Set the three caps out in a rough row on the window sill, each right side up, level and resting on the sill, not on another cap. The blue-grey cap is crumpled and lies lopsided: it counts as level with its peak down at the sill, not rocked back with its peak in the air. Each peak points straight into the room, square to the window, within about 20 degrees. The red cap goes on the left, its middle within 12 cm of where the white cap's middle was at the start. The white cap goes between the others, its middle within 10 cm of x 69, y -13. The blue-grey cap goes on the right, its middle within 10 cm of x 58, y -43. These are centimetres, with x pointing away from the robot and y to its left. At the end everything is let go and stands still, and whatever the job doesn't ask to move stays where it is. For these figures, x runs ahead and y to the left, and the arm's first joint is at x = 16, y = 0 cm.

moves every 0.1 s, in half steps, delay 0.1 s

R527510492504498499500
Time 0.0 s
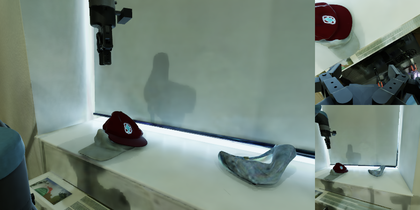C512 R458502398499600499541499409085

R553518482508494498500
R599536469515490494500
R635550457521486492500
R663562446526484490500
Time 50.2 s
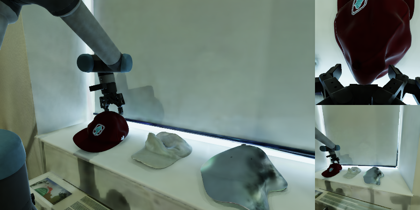C512 R446563473518598491416520551085

R495470504
R489442505
R482398497
R478360488
R476346467
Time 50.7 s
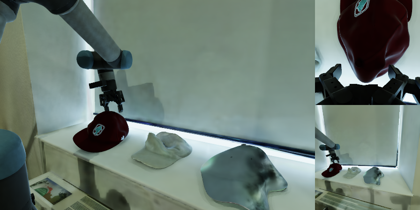C512 R446558473518598490416520551085

R477344450
R482364447
R485386448
R489420464
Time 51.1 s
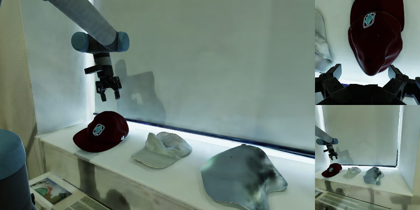C512 R444541467518598490416520551085

R491446478
R495466491
R497480497
R498486501
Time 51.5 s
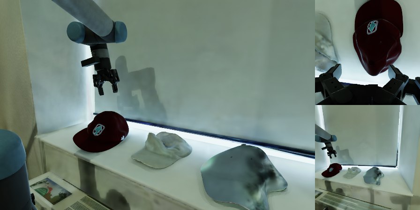C512 R443535463518598490416520551085

R499488502
R499490504
R499492504
R499496502
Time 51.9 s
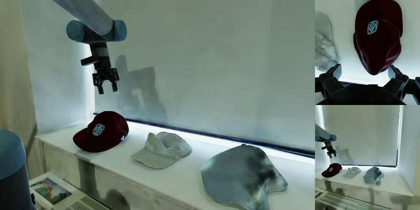C512 R443533463518598491416520551085

hold
hold
hold
hold
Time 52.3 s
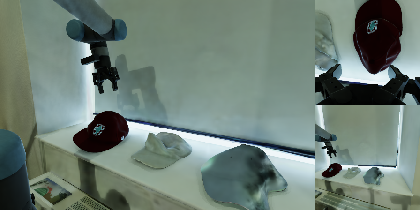C512 R443533464518598491416520551085

hold
hold
hold
hold
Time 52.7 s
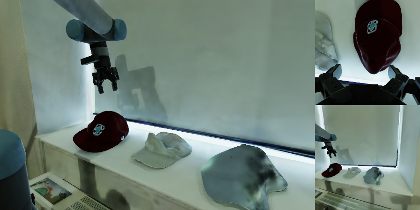C512 R443533464518598491416520551085

hold
hold
hold
hold
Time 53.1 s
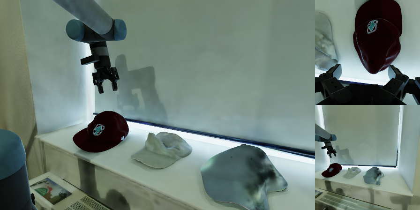C512 R443533464518598491416520551085

hold
hold
hold
hold
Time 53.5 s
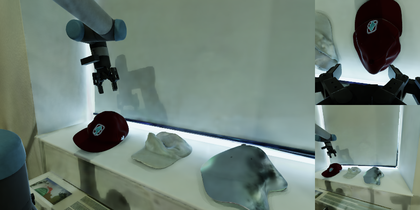C512 R442533464518598491416520551085

done
